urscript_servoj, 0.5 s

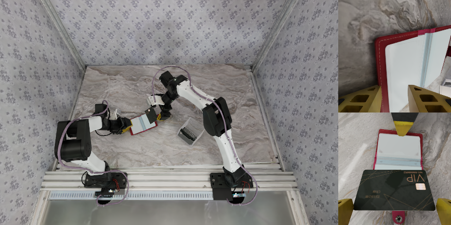R joints 36 131 115 -61 -39 -76, 332 71 102, -24 61 -76, 90 43 6, 84. L joints 4 92 36 -16 44 -24, 282 217 20, 28 -66 -70, 27 -65 71, 24. Camera -167 -1 955, 50 0 -87, 0 -100 0
servoj([0.6299, 2.2879, 2.0043, -1.0728, -0.6857, -1.3284]) # right
rq_move(24) # right
servoj([0.0772, 1.6026, 0.6221, -0.2857, 0.7646, -0.4171]) # left
rq_move(190) # left

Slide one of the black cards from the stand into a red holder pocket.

servoj([0.6415, 2.3724, 1.9157, -0.8540, -0.7912, -1.2313]) # right
rq_move(31) # right
servoj([0.0743, 1.6083, 0.6210, -0.2975, 0.7340, -0.4209]) # left
rq_move(191) # left
